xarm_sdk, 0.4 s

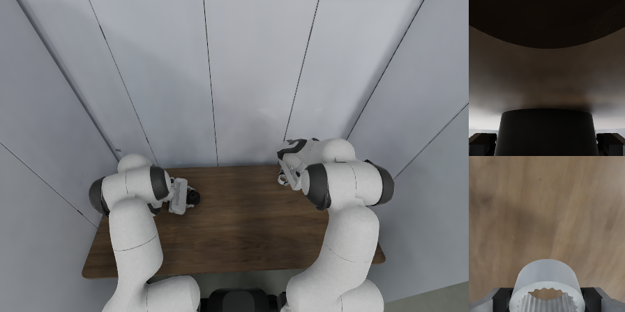R 567 -261 114, -3 40 -92, -97 -23 -7, 50. L 523 230 24, 3 -90 -44, 100 4 -1, 76. Camera -89 35 1067, 65 -3 -76, -4 -100 1
right.set_servo_cartesian([567.0, -260.9, 113.6, -175.7, 23.3, -75.2])
right.set_gripper_position(542)
left.set_servo_cartesian([523.4, 230.4, 23.6, -178.9, 63.8, 93.4])
left.set_gripper_position(827)

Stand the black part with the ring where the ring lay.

right.set_gripper_position(424)
left.set_servo_cartesian([523.4, 229.3, 22.3, -178.8, 63.6, 93.3])
left.set_gripper_position(850)
